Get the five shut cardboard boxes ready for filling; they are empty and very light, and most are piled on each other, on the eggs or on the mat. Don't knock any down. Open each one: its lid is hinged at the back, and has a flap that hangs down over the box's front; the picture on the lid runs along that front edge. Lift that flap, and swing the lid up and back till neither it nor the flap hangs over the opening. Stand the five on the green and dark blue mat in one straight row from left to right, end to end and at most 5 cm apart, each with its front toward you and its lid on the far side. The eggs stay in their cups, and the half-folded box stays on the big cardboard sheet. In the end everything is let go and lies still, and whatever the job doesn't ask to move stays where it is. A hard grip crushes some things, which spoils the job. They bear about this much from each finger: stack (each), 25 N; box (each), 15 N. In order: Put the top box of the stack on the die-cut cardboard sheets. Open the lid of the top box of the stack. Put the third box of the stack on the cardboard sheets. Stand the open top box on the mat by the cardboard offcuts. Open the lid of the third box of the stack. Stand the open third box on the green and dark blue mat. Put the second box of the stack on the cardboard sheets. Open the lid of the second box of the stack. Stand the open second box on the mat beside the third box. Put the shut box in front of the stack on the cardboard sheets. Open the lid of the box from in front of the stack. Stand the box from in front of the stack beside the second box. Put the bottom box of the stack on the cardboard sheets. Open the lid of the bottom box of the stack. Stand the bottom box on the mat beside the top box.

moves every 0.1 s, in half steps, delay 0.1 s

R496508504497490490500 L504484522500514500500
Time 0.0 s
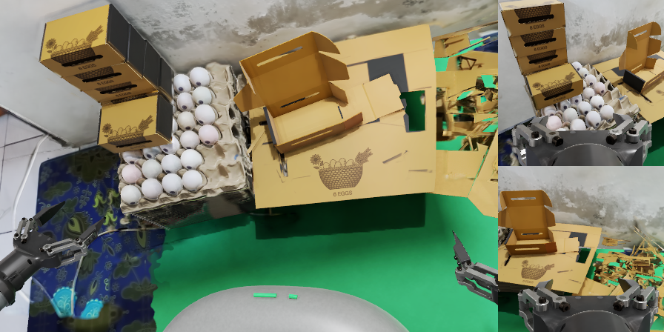C563 R532658284481558580597501522097e513621140 L371658301529558576593502463097e369624157

R491518511492480481500 L510468543500530500500
R487520513492476479500e589476509 L504460556500528502500e369500575
R485520514494476479500e588472511 L502466556498522502500e381490576
R485524512496474476500 L504468556498520504500
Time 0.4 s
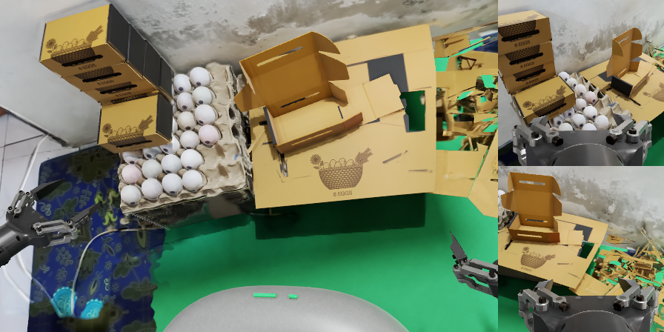C563 R531661286480563575593489534097e524619142 L374651309542559569585502447097e351624169

R485522512498474476500 L506470558498518504500
R487524511498476476500 L508470560497516506500
R487524511500476478500 L508472560495516507500e374404585
R485522512502474478500 L506480556493516511500
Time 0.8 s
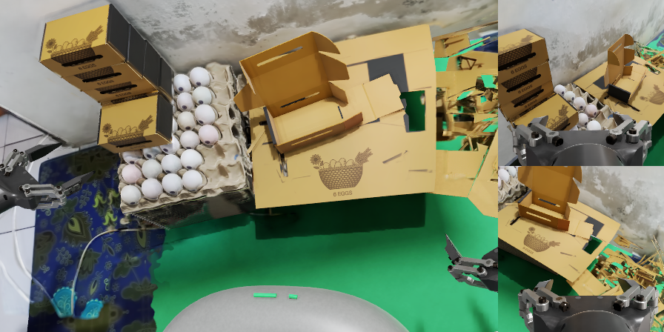C563 R529665288479568570583474550097e537615145 L376644322549561563577504436097e329617187

R487522511502476476500 L504482558493512511500
R487522511504476478500 L504478560493512513500e427396600
R485522514506476479500 L502480560493512515500
R489524511506476479500 L502482560494512519500
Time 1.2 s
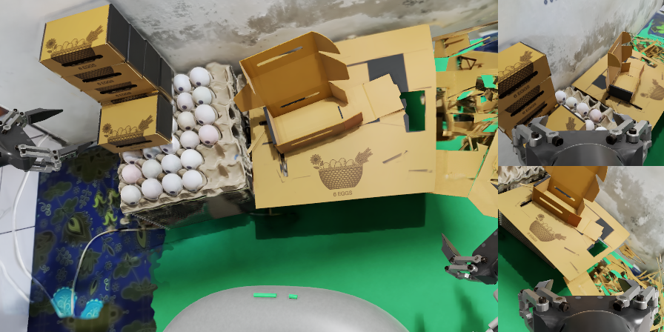C563 R526669291479570569567459562097e546611149 L378638334550568554570506428097e311596208

R485522512508476479500 L502480562494510519500e470382607
R487524511510476479500 L502478562492508523500
R485524510510476481500 L500480562492508525500
R489526509510478483500 L502480564493508527500
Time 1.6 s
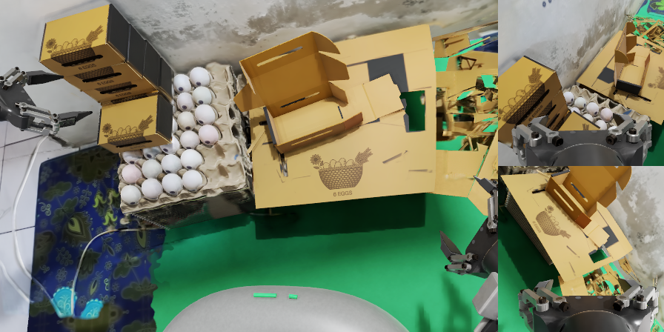C563 R524673294478568570548445568097e552609152 L379634346543577547562512423097e306572230

R489524509512478483500 L501480566493508529500
R489524509514476483500 L500482564493506533500
R487526509515476484500 L498482564493504535500e578362603
R489528509515478486500 L496480565494504537500
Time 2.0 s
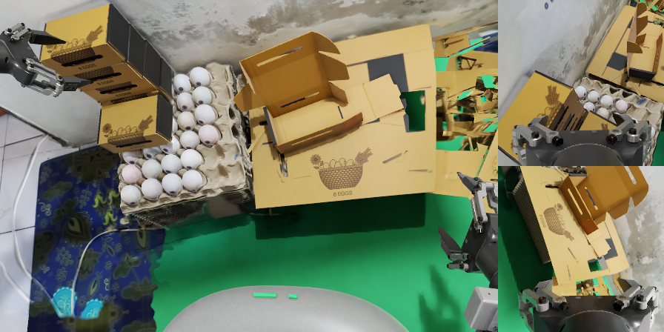C563 R522677297474563573528432568097e555607154 L381630359528587540554520418097e315545252

R491524509515478486500 L496480561496504537500
R494518505509488493500 L496490537496502522500e577424551
R496516504510490495500 L495494529496500520500e572440539
R493514507511486493500 L491494533496500524500
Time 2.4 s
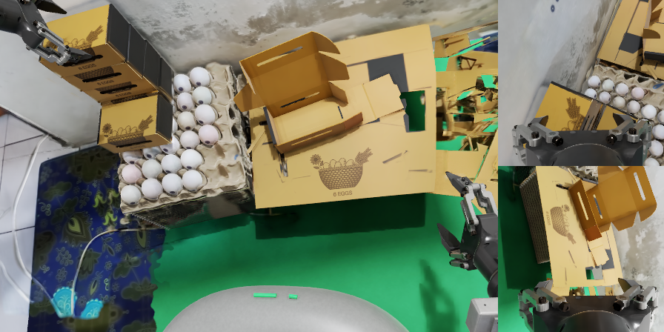C563 R520681299470557576514424563097e557607157 L382626369509593537546528416097e333525267

R496518504509486493500 L503488534498502522500
R496512502506492495500 L498494522499500514500e560464522
R498512500506494497500 L496496517499500512500e558466516
R494508505508492497500 L494494517499500512500
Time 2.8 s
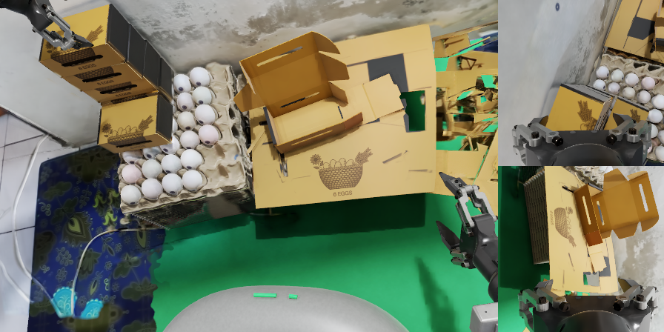C563 R519683300466553577506419558097e558608158 L382625374497594535541533415097e347516274

R498512502506492497500 L498492516499500512500
R498508502504494498500 L497498512499500510500e558474514
R500508502504496498500 L497498512499500510500e565470512
R496506502506494497500 L493494515501500510500
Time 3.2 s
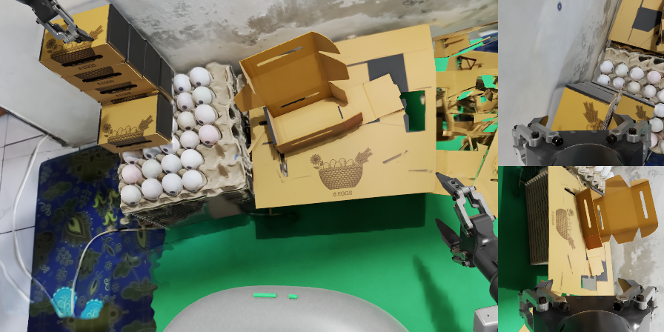C563 R519684301463550578502416555097e559609159 L382624377490594534538535415097e357512277

R496508500504494498500 L497494514501500508500
R498506500 L499498510499500506500e555482509
L499500506e547482503
L492496503
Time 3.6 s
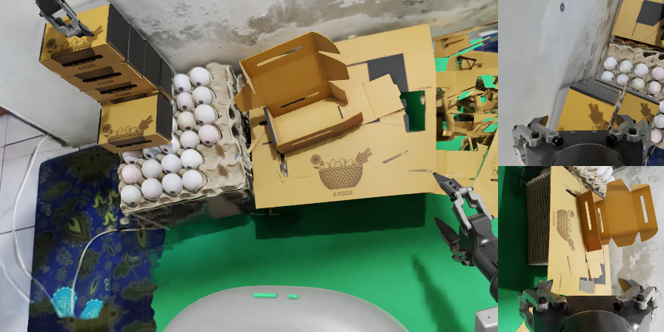C563 R518685301462549578499415553097e559610160 L382624379486593534536537414097e366509279

L494498501
hold
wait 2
L504502502
L506506503
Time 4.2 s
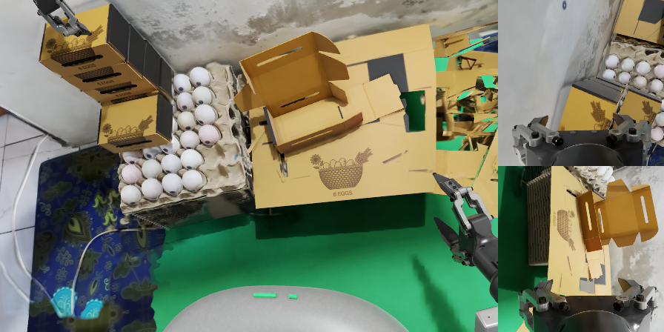C563 R518685301461549578499415553097e559610160 L382623379485593534536537415097e369508279

L510508503e541490506
L510506503e551486503
L500502504
L501504506
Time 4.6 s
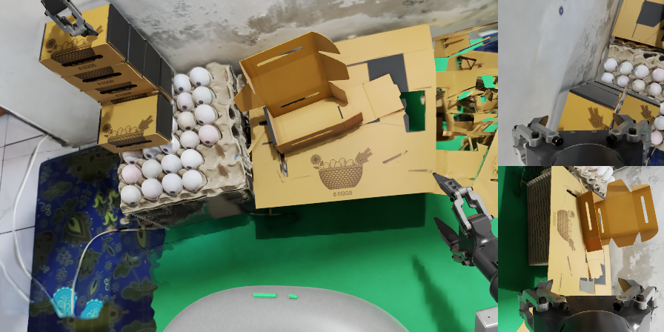C563 R518685301461549578499415553097e559610160 L384625379486593534536537414097e374506280

L509506505
L508506503e531496505
L510506503e534494503
L504506504
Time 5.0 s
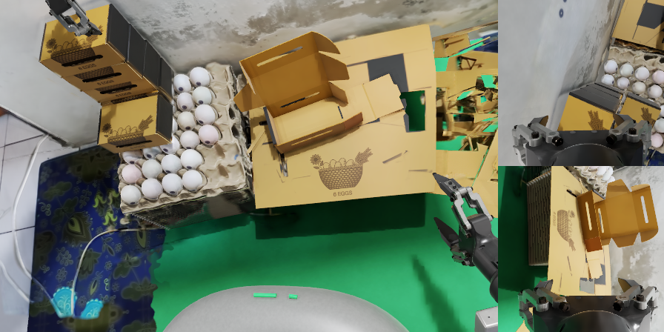C563 R518685301461549578499415553097e559610160 L385626380486593534537537415097e377506280

L506508503
L506506503
L508506503
L510506503
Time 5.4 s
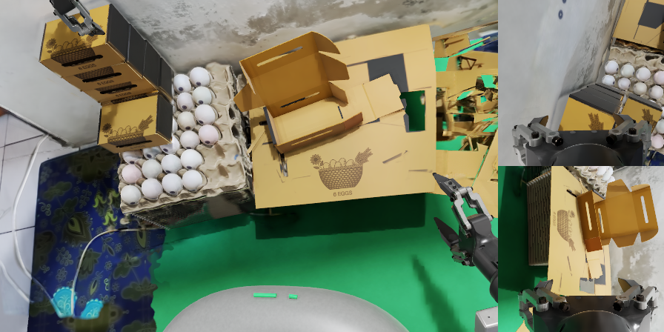C563 R518685301461549578499415553097e559610160 L386627381485593534537537415097e380507281

L512508503
L508506503e517502504
L508508503e517502504
L504510504
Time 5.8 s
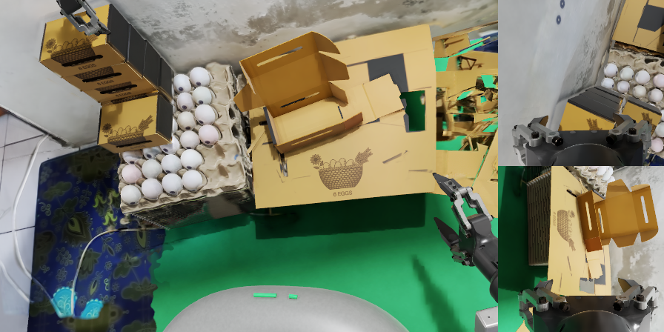C563 R518685301461549578499415553097e559610160 L388628381486593534537537415097e382507282

L506512501
L506508501
L506508501
L508510503
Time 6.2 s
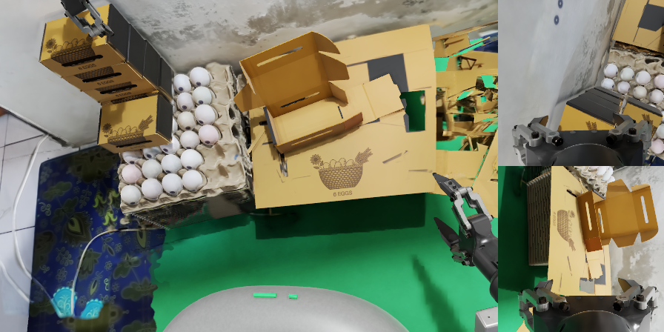C563 R518685301461549578499415553097e559610160 L388630382485593534537537415097e383508283

L508512503
L506510501
L504510502
L506512501
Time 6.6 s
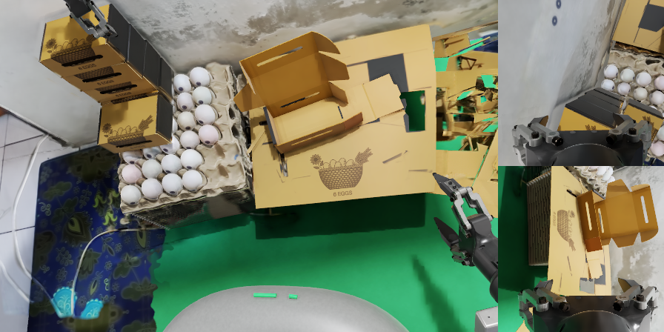C563 R518685301461549578499415553097e559610160 L389632382485593534537537415097e383509284

L506512501
L506508501
L506510501
L506512501
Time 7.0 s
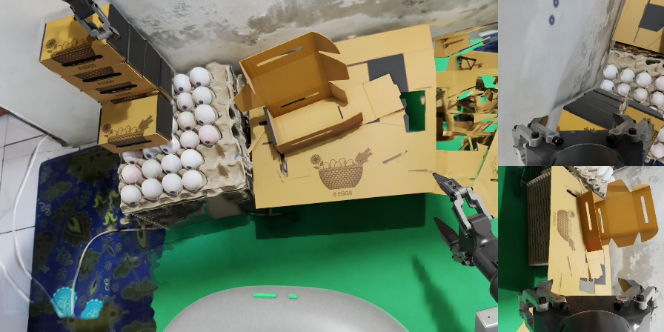C563 R518685301461549578499415553097e559610160 L389633382485593534537537415097e383510285

L506514499
L506510501
L506510499
L506510501
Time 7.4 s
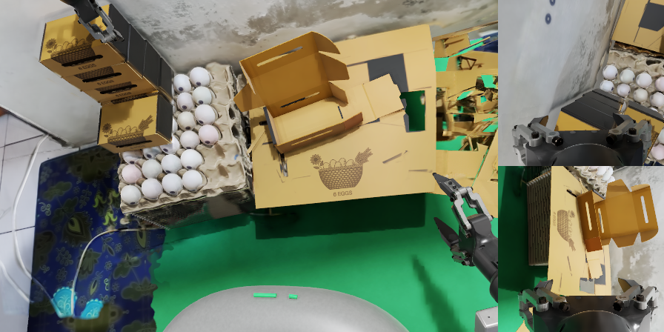C563 R518685301461549578499415553097e559610160 L389636383485593534537537415097e383511286

L506514499
L504512500
L504510500
L504512500
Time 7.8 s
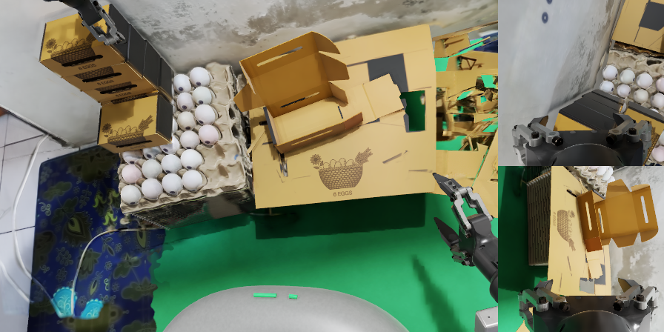C563 R518685301461549578499415553097e559610160 L389637383485593534537537415097e383512287

L504514500
L504512500
L504510500
L506512499
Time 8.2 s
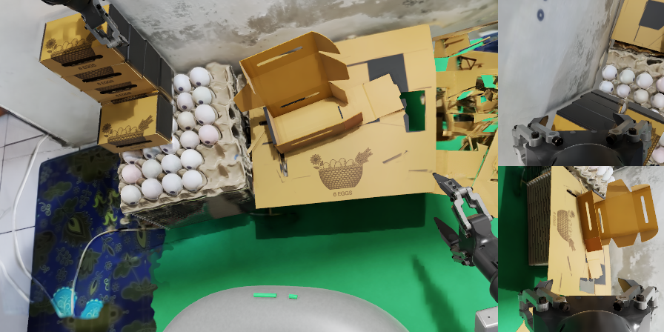C563 R518685301461549578499415553097e559610160 L389639383485593534536537415097e383513288

L506514497
L504512498
L503506492492502497500
L505502487485502493500
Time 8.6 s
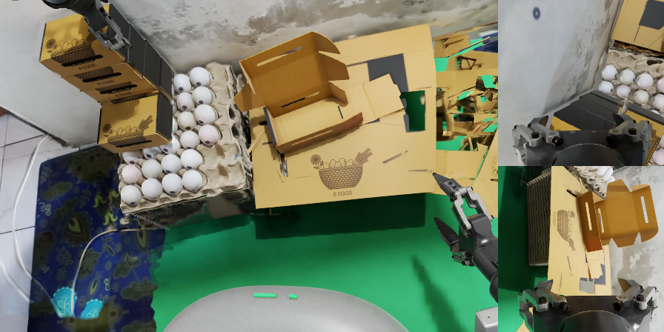C563 R518685301461549578499415553097e559610160 L390641382486593533536536414097e383514288

L499496494485500493500
L496498498492500497500
L496498498494500499500
L499498492488502497500
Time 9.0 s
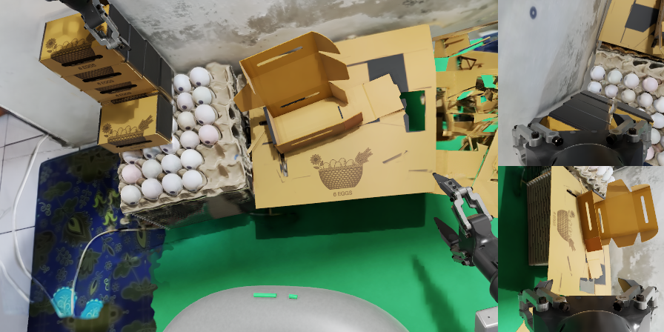C563 R518685301461549578499415553097e559610160 L391641380490596524537527411097e383515289

L497496492485502495500
L498494498492500497500
L496494498492502497500
L495496492487504495500
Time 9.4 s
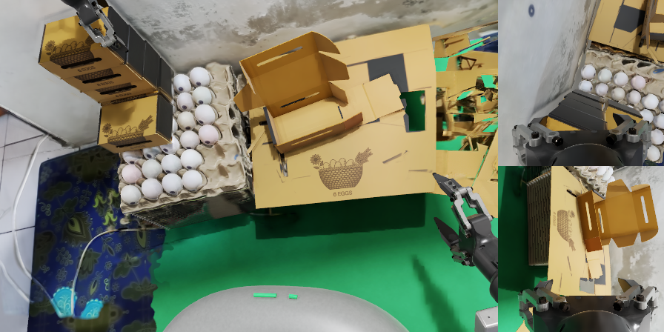C563 R518685301461549578499415553097e559610160 L391640378493598516537517409097e383517291

L493496493487504495500
L494496497492504497500
L496496498492504497500e485516510
L495496492487504495500e485522512
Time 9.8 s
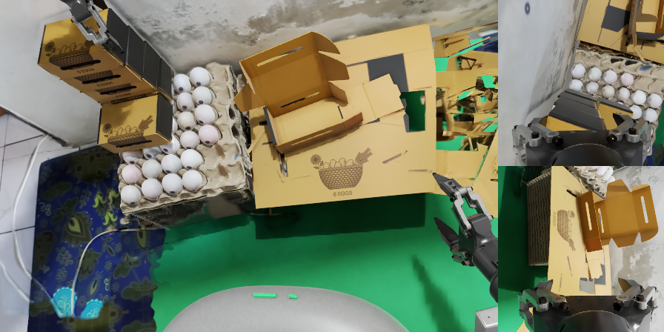C563 R518685301461549578499415553097e559610160 L390639376497600508535508407097e383519292

L497494494485504495500
L498494500492504497500
L496498504
hold
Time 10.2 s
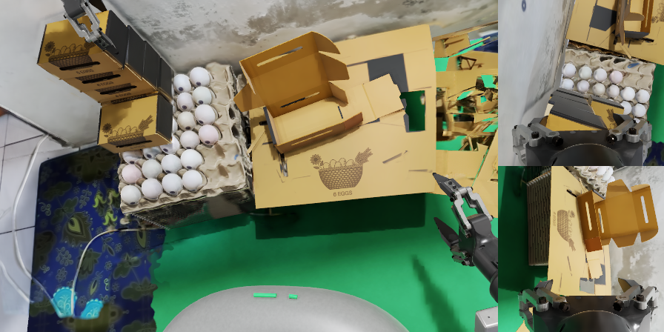C563 R518685301461549578499415553097e559610160 L390638375500600500532500405097e381522294

hold
hold
L493502495500514496500
L487502491501528492500
L485500489503532488500
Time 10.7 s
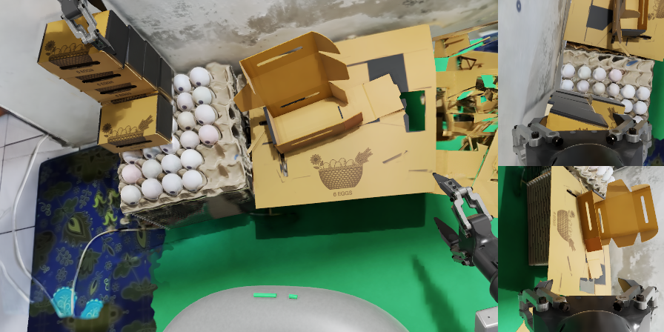C563 R518685301461549578499415553097e559610160 L389638375502600500525500403097e379522294

L487500489503532488500e449504491
L487502491501532488500e451512495
L495500492499534486500
L492508499500522482500
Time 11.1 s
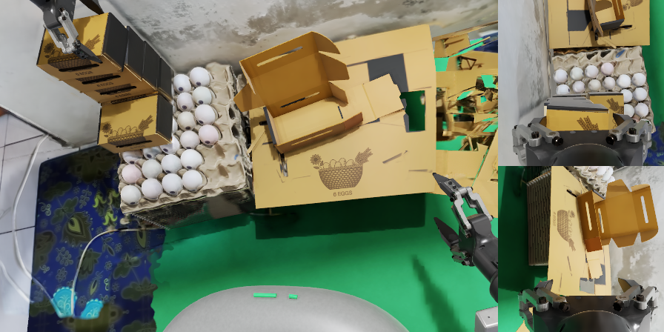C563 R518685301461549578499415553097e559610160 L385639373511599500500500400097e370523292

L490516505500510476500
L490522503498504480495
L494522505499500486495
L502510504501500492494
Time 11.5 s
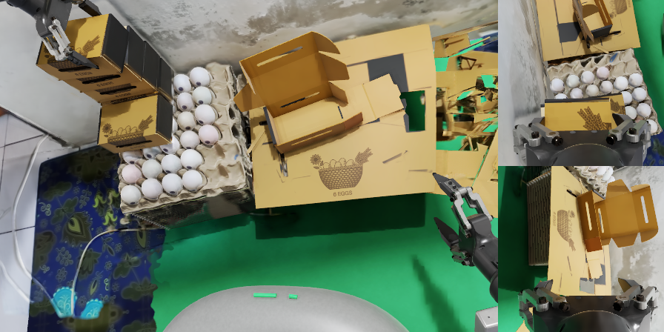C563 R518685301461549578499415553097e559610160 L383642373525597498492500400094e363529293

L500502502500500496494
L504498502500500498494
L504500504502500500494
L504500502500500500494
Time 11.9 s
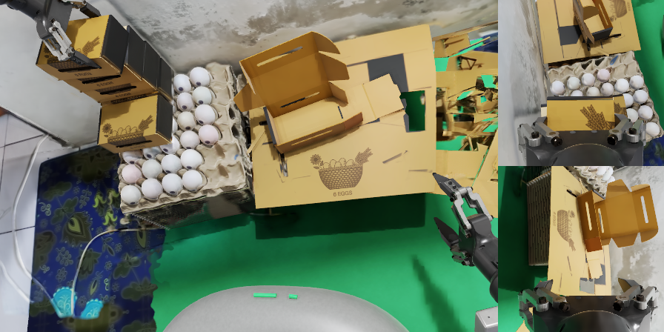C563 R518685301461549578499415553097e559610160 L383643373527596498492500400088e361531293

L502500498500500500495
L502498502500500500495
L502490500500500500507
L500482502
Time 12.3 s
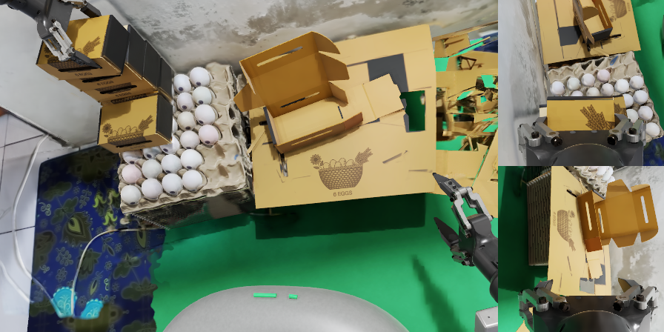C563 R518685301461549578499415553097e559610160 L383643373527596498492500400088e361530293

L502472502
L502470500
L502480502
L502492500
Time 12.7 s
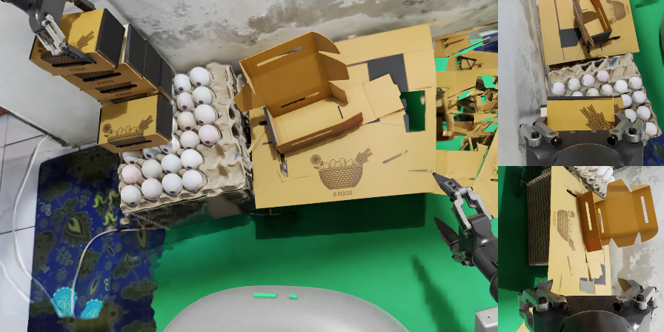C563 R518685301461549578499415553097e559610160 L383638373527596498492500400088e361529292

L500498500
hold
L525486493
L551474487
L566476479500500500500
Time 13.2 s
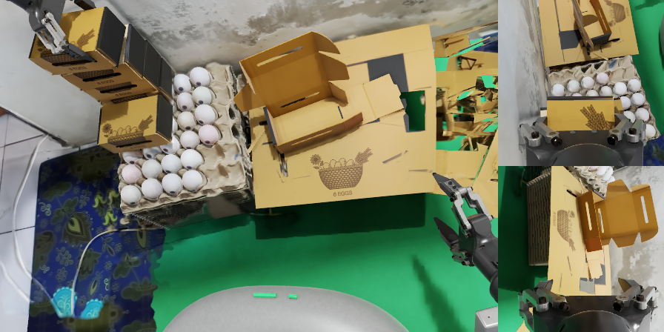C563 R518685301461549578499415553097e559610160 L386636372527596498492500400088e362527291

L566484473
L565492467500498500500
L565494467
L565498463e501482488
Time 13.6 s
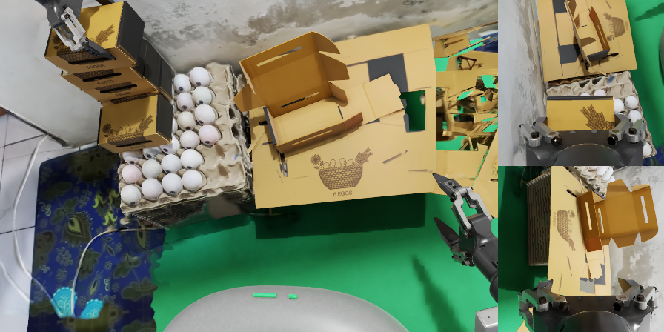C563 R518685301461549578499415553097e559610160 L399633367527596499494501400088e365520288

L563502464e499486488
L565504463
L563504464500500498500
L563506464
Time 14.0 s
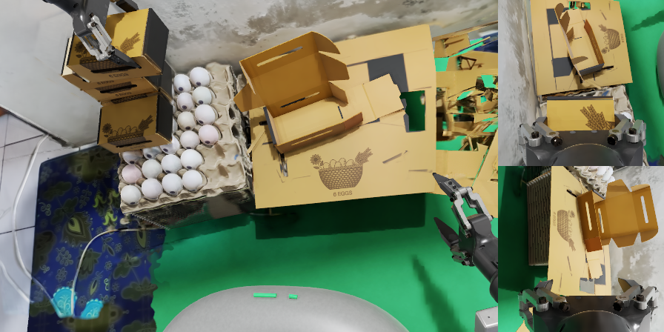C563 R518685301461549578499415553097e559610160 L412634361527596499495501400088e367517286

L561510462500498500500
L563512462
L563512462
L561514462e502502502
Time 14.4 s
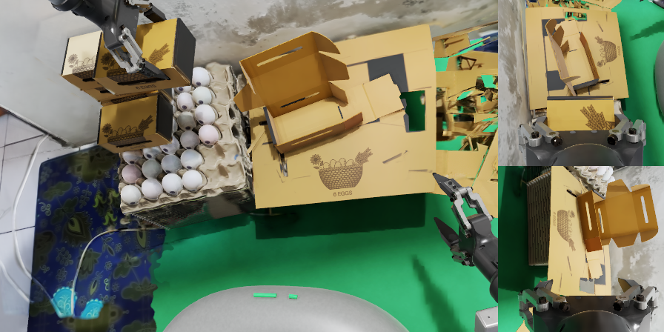C563 R518685301461549578499415553097e559610160 L424636354527596500496501400088e370514285

L559514462e498506504
L561518462500500498500
L561520462
L558522460
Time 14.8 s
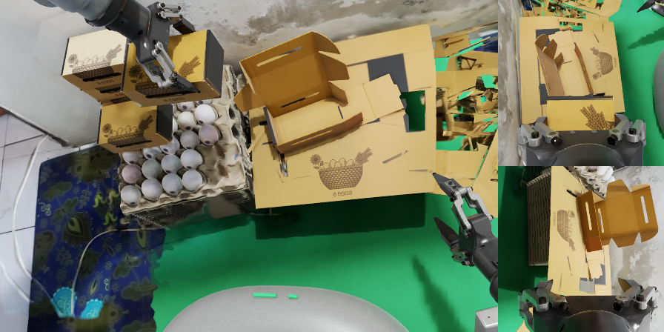C563 R518685301461549578499415553097e559610160 L436639347528596501497502400088e372515286

L557524462500500500500
L557526462e512516515
L557528462498500500500e512520519
L557528464
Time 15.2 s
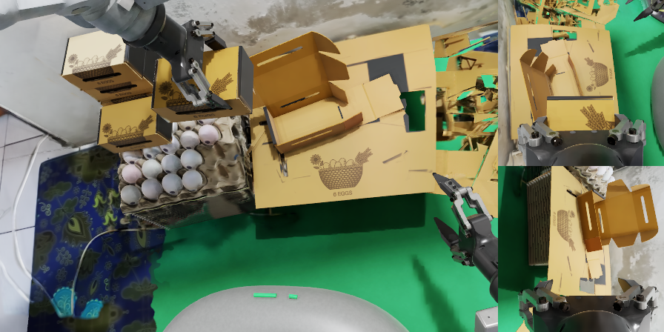C563 R518685301461549578499415553097e559610160 L448644340527596501498502400088e376516289

L557528464500498500500
L555532464
L553534465
L551536467
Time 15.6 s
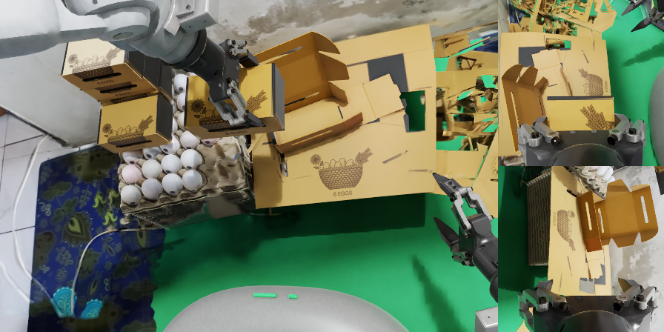C563 R518685301461549578499415553097e559610160 L460650334528596502499502400088e382519292

L551536469
L551540469500500500500
L549542471e526538524
L547544471500498500500e526542524
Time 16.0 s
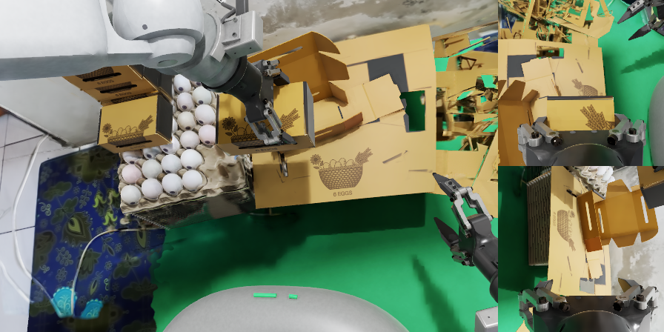C563 R518685301461549578499415553097e559610160 L470658328527596502499503400088e389524296

L548544475
L546546477
L542550482
L541554484500498500500
